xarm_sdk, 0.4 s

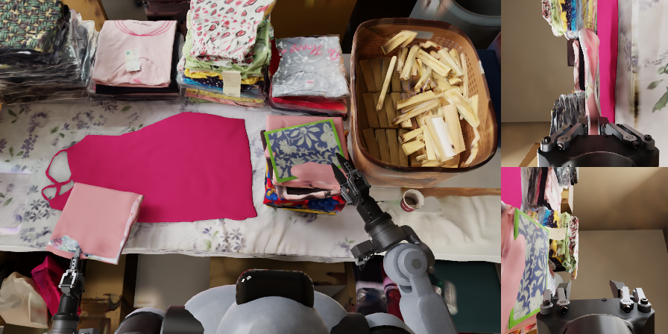R 447 -180 311, 87 49 0, 0 0 100, 60. L 250 523 64, 100 3 -2, -2 -1 -100, 13. Camera -14 29 1248, 42 1 -91, 3 -100 1
right.set_servo_cartesian([447.0, -180.0, 310.7, 90.1, 0.2, 119.4])
right.set_gripper_position(568)
left.set_servo_cartesian([249.8, 523.0, 63.7, -91.3, -0.7, -88.3])
left.set_gripper_position(124)

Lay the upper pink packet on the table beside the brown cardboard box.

right.set_gripper_position(567)
left.set_servo_cartesian([255.4, 535.6, 65.0, -91.5, -0.3, -87.2])
left.set_gripper_position(4)
